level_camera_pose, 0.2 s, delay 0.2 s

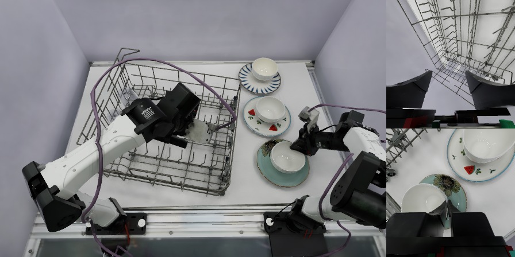R 373 769 372, -60 66 45, 69 15 71, 6. L -72 600 396, 14 80 58, -29 59 -75, 88. Camera 856, 0 87 50, 100 0 0
R593692343440566545569515571006 L482650349514580558471559425088

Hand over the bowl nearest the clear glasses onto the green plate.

R592699343436564543567519572000 L467659347508591540465540415088
